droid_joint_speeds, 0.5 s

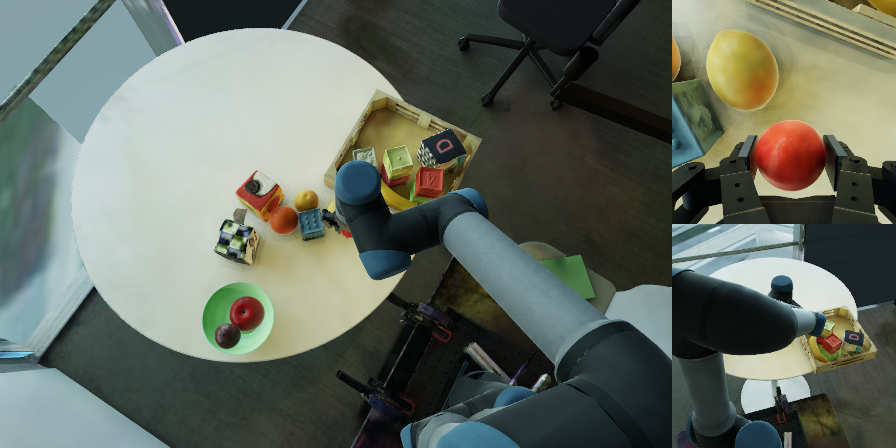R joints -218 -80 122 -132 -90 29, 446 -183 71, -1 0 -100, -92 -38 1, 44. Camera 351 57 983, 14 -24 -96, -86 -51 1

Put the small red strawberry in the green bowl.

[0.00, 0.00, 0.00, 0.00, 0.00, 0.00, 0.96]
